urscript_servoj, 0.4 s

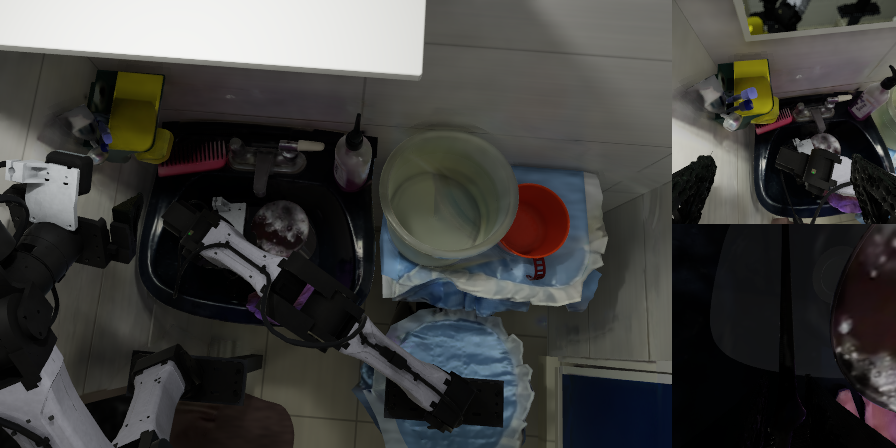R joints 61 151 114 -55 4 54, 242 180 23, 4 -6 -100, 11 -99 6, 27. L joints 27 63 97 -80 26 24, 238 271 492, 75 -11 -65, -14 -99 0, 94. Camera 87 -32 1139, 21 2 -98, 8 -100 0
servoj([1.0573, 2.6309, 1.9975, -0.9562, 0.0655, 0.9373]) # right
rq_move(182) # right
servoj([0.4754, 1.1035, 1.6879, -1.3883, 0.4619, 0.4256]) # left
rq_move(0) # left

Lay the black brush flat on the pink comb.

servoj([1.0540, 2.6284, 1.9741, -0.9119, 0.0815, 0.9341]) # right
rq_move(184) # right
